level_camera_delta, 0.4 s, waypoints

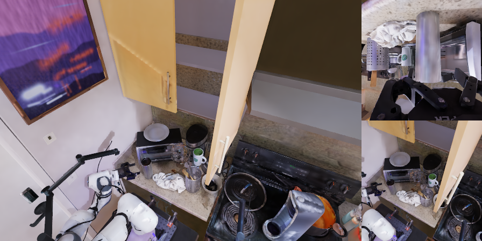R -330 1197 817, 79 34 52, -55 -1 84, 83. Camera 1354, 0 66 75, 100 0 0

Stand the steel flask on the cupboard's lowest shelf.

R571545545499500500500
